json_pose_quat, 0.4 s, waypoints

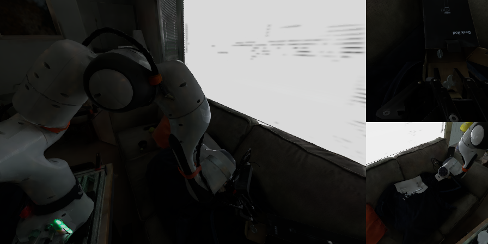R 650 -215 367, 48 -57 -67, -75 -66 3, 26. Camera 282 -447 969, 29 84 -46, 94 -34 -2
{"arm": {"position": [0.650, -0.215, 0.367], "rotation": [0.177, 0.835, -0.372, 0.364], "gripper": 0.026}}

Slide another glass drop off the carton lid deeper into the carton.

{"arm": {"position": [0.628, -0.202, 0.370], "rotation": [0.226, 0.834, -0.416, 0.283], "gripper": 0.027}}
